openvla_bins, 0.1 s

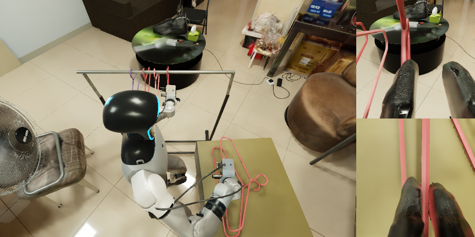R 204 253 772, 8 1 100, 100 0 -8, 6. L -37 -163 954, 4 -72 70, 100 6 1, 21. Camera 1584, 0 -58 -81

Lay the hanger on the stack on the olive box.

124 133 129 123 124 124 0 125 127 128 120 127 124 71
